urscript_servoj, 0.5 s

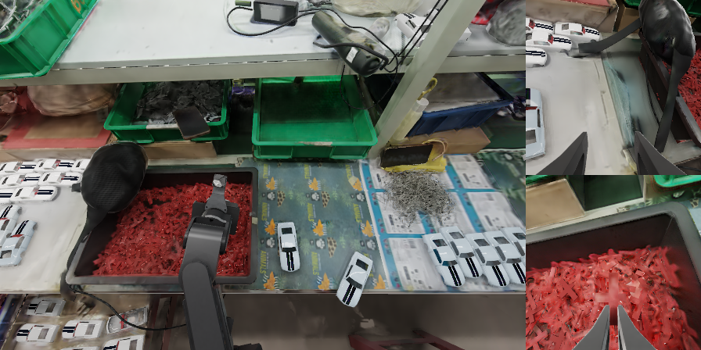R joints -53 4 25 -54 -29 -26 51, 716 -149 120, 75 4 -66, -11 -98 -19, 6. L joints 28 -52 -18 90 69 1 -44, 546 372 173, 82 -31 -49, -22 -95 23, 36. Camera 484 -276 634, 52 3 -85, 0 -100 -4
servoj([-0.9326, 0.0717, 0.4412, -0.9394, -0.5029, -0.4475, 0.8955]) # right
rq_move(239) # right
servoj([0.4883, -0.9003, -0.3085, 1.5740, 1.2080, 0.0251, -0.7675]) # left
rq_move(162) # left

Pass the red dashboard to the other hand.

servoj([-0.8585, 0.1472, 0.3625, -1.1322, -0.6339, -0.3082, 0.9069]) # right
rq_move(255) # right
servoj([0.4977, -0.8478, -0.2816, 1.6684, 1.3202, -0.0038, -0.7905]) # left
rq_move(157) # left
